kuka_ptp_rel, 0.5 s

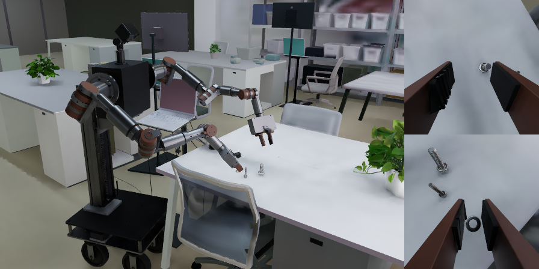R joints -35 73 38 -70 36 59 22, 652 -93 106, 57 33 -75, 51 -86 1, 19. L joints -152 -94 125 -40 -33 66 4, 749 125 173, 37 -33 -87, -67 -75 0, 44. Camera 1027 -1680 875, -32 88 -34, 94 34 0

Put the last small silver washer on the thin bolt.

R: PTP_REL {A1 3.49, A2 12.03, A3 2.12, A4 17.07, A5 -3.43, A6 -4.74, A7 -3.42}
R: GRIP(15.9)
L: GRIP(43.3)
